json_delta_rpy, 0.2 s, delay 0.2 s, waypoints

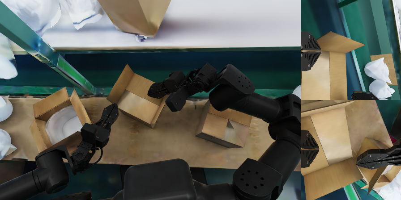R 390 -26 268, 13 64 -76, 73 45 51, 1. L 363 139 239, 79 -41 -45, -51 -85 -13, 3. Camera 150 -30 1043, 26 2 -96, -16 -99 -6

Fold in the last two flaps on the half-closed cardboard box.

{"right": {"position": {"x": -14.5, "y": -15.2, "z": 16.8}, "rotation": {"roll": -0.7, "pitch": -4.0, "yaw": 2.4}, "grip": 0.02}, "left": {"position": {"x": 8.7, "y": 36.9, "z": -0.4}, "rotation": {"roll": 10.3, "pitch": -0.4, "yaw": -1.6}}}
